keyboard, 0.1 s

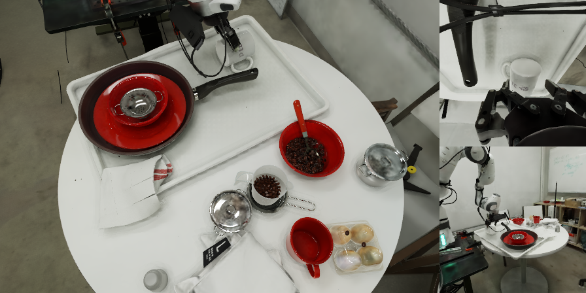R 29 604 663, 32 93 19, -52 0 85, 88. Camera 688, 1 89 46, 100 -1 0

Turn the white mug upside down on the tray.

> f8
